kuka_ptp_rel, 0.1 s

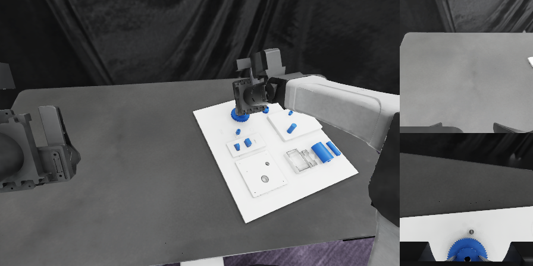R joints 7 126 95 -20 0 1, 533 -186 42, 63 7 -78, 11 -99 0, 30. L joints 0 71 71 -43 1 1, 330 246 232, 73 -1 -68, -3 -100 -1, 74. Camera 157 40 536, 53 -13 -84, -17 -98 4

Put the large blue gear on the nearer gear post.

R: PTP_REL {A1 0.01, A2 -0.13, A3 -1.52, A4 2.08, A5 0.24, A6 0.07}
R: GRIP(14.8)
